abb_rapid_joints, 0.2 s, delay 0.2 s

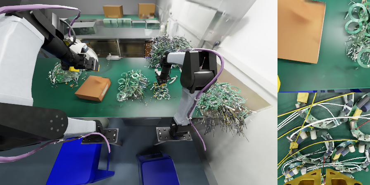R joints 4 113 86 -65 0 -12, 362 -206 64, -2 0 -100, 28 -96 -1, 1. L joints 12 77 97 -84 7 12, 271 264 297, 44 -3 -90, -4 -100 1, 93. Camera -85 -1 552, 61 -2 -80, -3 -100 1
T_ROB_R: MoveAbsJ [3.9,112.8,86.4,-64.8,-0.1,-12.3], vmax, fine, tool0;
T_ROB_R: g_MoveTo 0.5;
T_ROB_L: MoveAbsJ [11.6,76.8,96.6,-84.3,6.9,11.9], vmax, fine, tool0;
T_ROB_L: g_MoveTo 93.0;

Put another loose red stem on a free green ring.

T_ROB_R: MoveAbsJ [6.4,112.2,87.3,-65.7,-0.1,-13.3], vmax, fine, tool0;
T_ROB_R: g_MoveTo 0.0;
